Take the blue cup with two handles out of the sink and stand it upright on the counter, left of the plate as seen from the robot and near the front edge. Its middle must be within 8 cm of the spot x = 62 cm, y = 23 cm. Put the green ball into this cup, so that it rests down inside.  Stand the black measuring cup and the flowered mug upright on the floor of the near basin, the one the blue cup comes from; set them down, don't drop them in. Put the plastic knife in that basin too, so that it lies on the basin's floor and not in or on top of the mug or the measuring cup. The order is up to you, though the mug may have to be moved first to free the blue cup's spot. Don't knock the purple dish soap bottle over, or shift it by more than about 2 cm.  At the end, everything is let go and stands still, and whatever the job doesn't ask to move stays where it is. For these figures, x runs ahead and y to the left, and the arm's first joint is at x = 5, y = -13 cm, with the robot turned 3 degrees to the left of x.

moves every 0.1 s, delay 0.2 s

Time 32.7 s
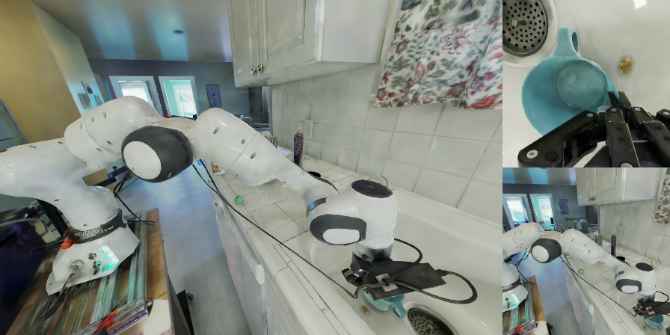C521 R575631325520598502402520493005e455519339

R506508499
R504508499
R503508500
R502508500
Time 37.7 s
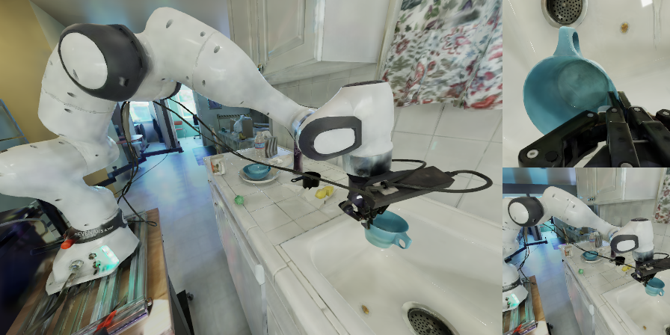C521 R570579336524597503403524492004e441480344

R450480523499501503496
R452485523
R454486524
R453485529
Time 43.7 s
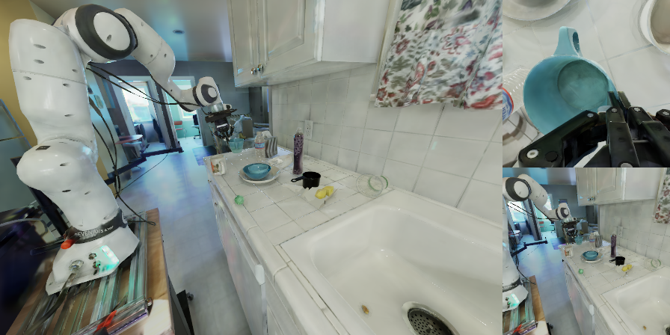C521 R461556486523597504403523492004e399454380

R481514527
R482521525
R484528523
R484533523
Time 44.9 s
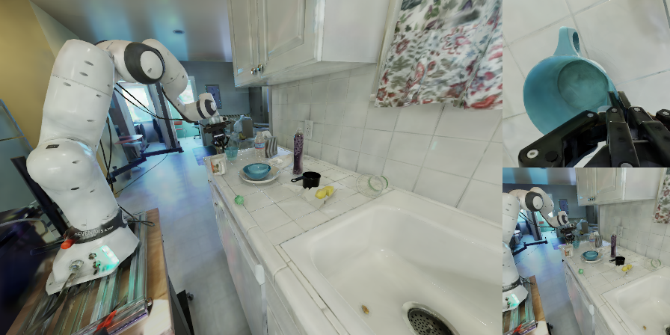C521 R450573503521598501403521493004e406466395

R497514501
R497513501
R497513500
R498511500
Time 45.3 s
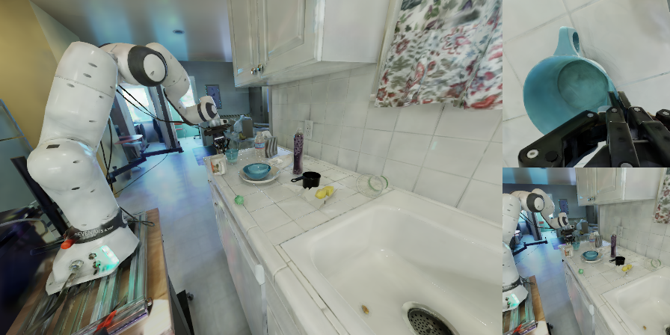C521 R450577503521598501403521493004e407467396

R498509500
R498506500
R497506499
R497506499
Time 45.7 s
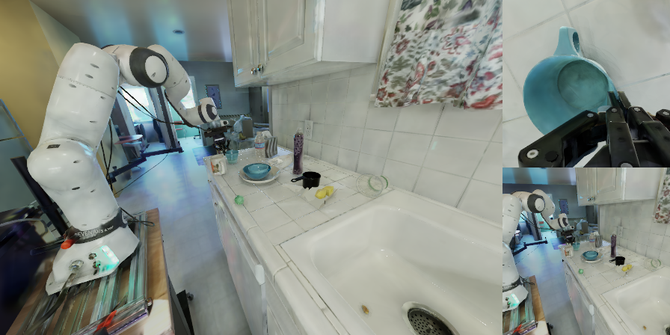C521 R450579504521598501403521493004e408468397

R497506499
R497505499
R497505498
R497505497
R497505497
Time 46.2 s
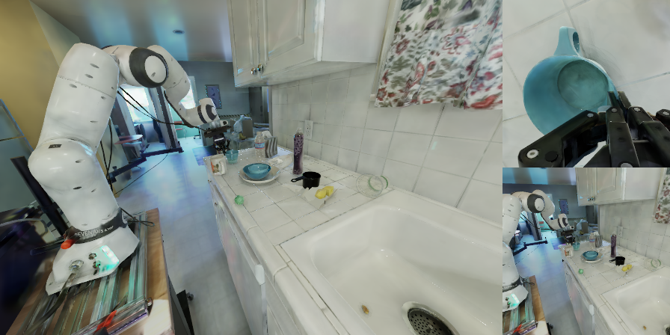C521 R450579504522597502403523493004e407468397

R498504497
R498504497500500500530
R498504497500500500530
R497504496500500500529
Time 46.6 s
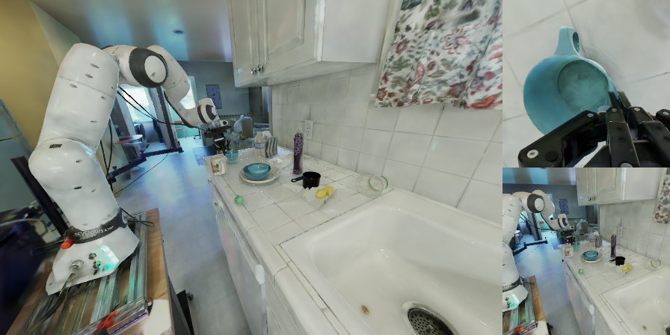C521 R450579504523597502403523493005e407468398

R498502497500500500520
R500498498500500500510
R501496499
R501495499
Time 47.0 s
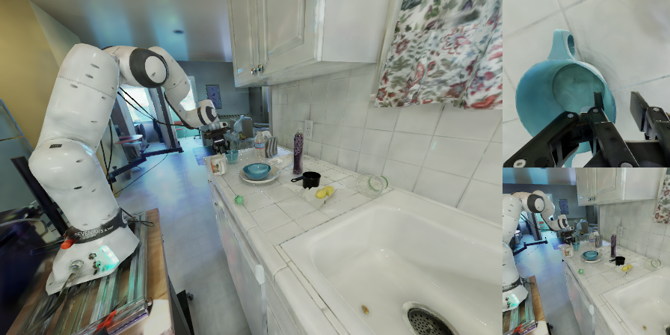C521 R449581504522597502403522492033e407468398

R501495499
R501496499
R501496499
R500497499
hold
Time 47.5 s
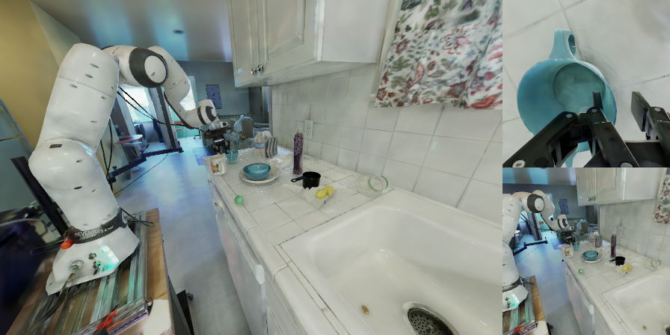C521 R450581504522597502403523493034e407468398

hold
R499485498
R499470498
R502454484499501502500
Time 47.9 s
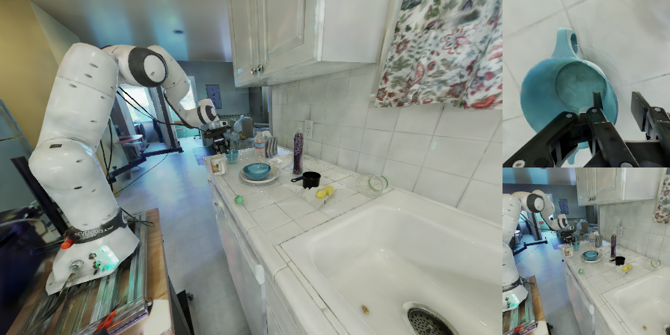C521 R450580504523597502403523493034e406467397

R504443469498501504500
R506452456498500505528
R507467448498499505528
R505482443498499505526
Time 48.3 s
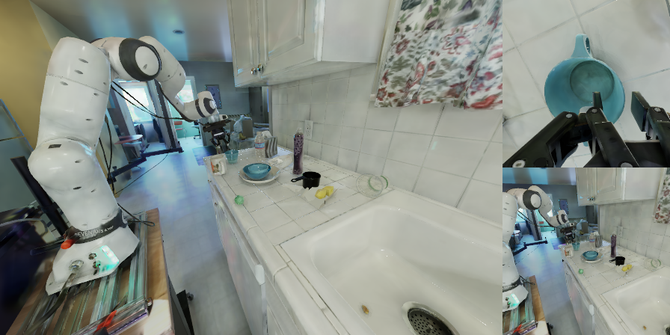C521 R452568501523597503403523495035e404463393

R499493454497498505516
R498497457498498505507
R499498458499497505500
R501498455500497505500
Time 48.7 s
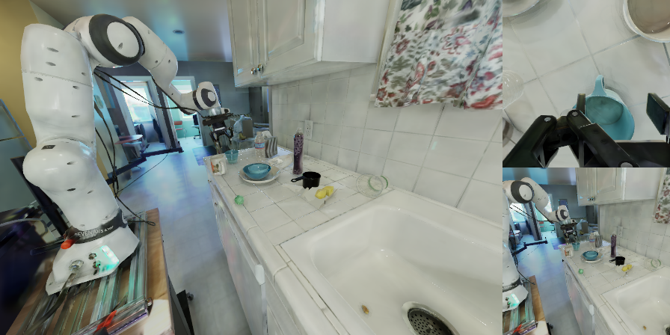C521 R456560487521598501402521497062e400456383

R502498463501497504500
R503498462502498503500
R504498460502498503500
R505499456502498503500
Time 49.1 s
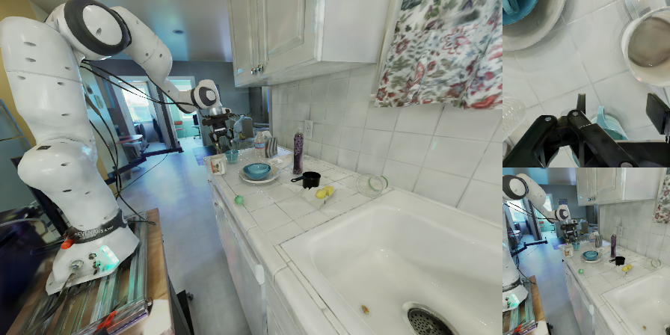C521 R458560475517598499402517497061e396452377

R504499464502498503500
R505499463502498503500
R505500462502498503500
R506501458502498503500
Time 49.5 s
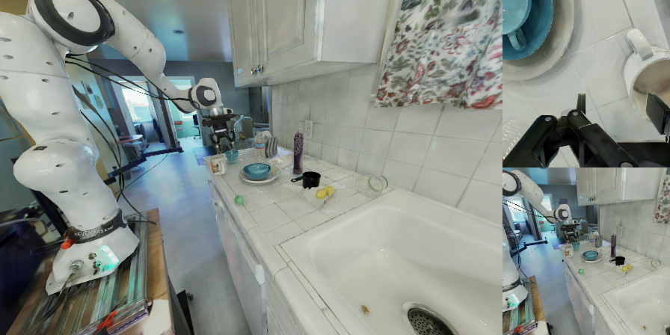C521 R461560463515599499401515498061e392449371

R505501466502497503500
R505501465502497503500
R506501463502498503500
R507502459502498503500
